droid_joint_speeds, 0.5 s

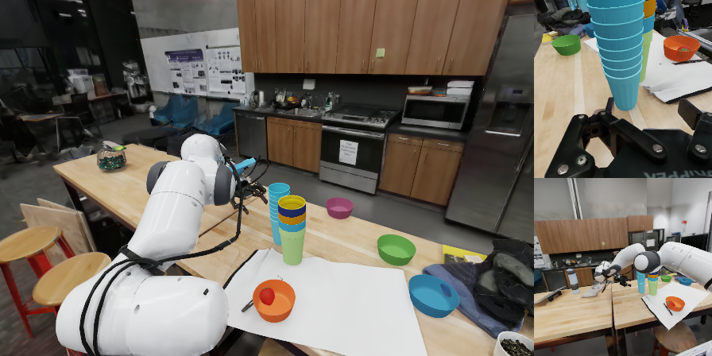R joints 29 63 11 -49 -47 57 -31, 568 182 119, -29 -85 -43, -92 37 -10, 88. Camera -122 -317 655, 76 49 -43, 52 -85 -5

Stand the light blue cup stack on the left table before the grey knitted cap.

[0.00, -0.02, -0.04, -0.15, -0.11, 0.02, -0.15, 0.00]
